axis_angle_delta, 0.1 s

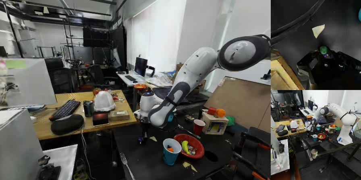R 632 169 16, 0 0 -100, -78 63 0, 33. Camera 247 601 602, 70 -61 -36, -65 -76 4

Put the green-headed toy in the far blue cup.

position: 0.0 -1.3 5.1; rotation: -0.73 0.69 0.04 1.2; gripper: 0.0
